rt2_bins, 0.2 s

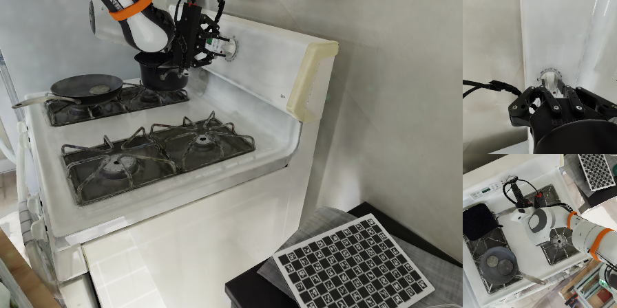R 728 117 217, 93 -26 -27, -26 6 -96, 39. Camera 70 -466 410, 66 53 -53, 65 -76 4

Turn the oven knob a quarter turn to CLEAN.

0 126 129 129 128 128 128 141
